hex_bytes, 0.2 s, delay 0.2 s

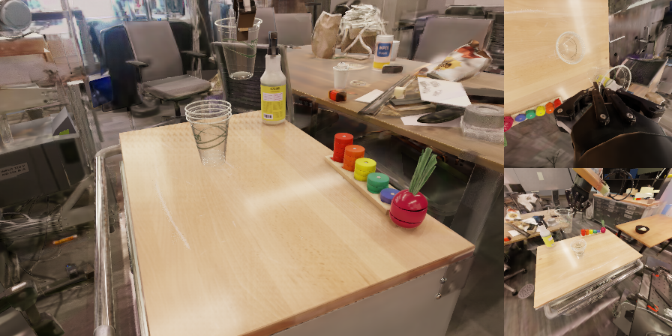R -21 71 681, -6 89 46, -15 -46 87, 7. Camera 334, -2 47 88, 100 3 0

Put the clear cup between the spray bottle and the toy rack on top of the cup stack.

89D7B28058297F9804E9C
